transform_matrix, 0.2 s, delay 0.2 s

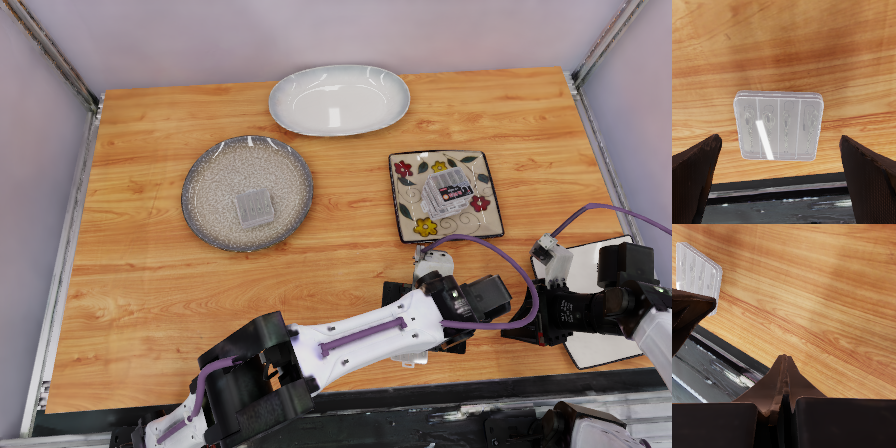R 172 -257 63, 24 58 -78, 22 -82 -53, 0. L 168 -100 36, 24 -1 -97, -12 -99 -2, 86. Camera 50 43 795, 40 -1 -91, -2 -100 0
right matrix: 0.945 0.221 0.242 0.172 0.043 -0.816 0.577 -0.257 0.325 -0.535 -0.780 0.063; gripper: 0.000
left matrix: 0.962 -0.124 0.242 0.168 -0.124 -0.992 -0.015 -0.100 0.242 -0.016 -0.970 0.036; gripper: 0.086

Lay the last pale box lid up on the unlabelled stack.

right matrix: 0.944 0.242 0.224 0.169 0.061 -0.795 0.604 -0.264 0.324 -0.556 -0.765 0.075
left matrix: 0.960 -0.147 0.239 0.167 -0.148 -0.989 -0.015 -0.097 0.238 -0.021 -0.971 0.046; gripper: 0.087
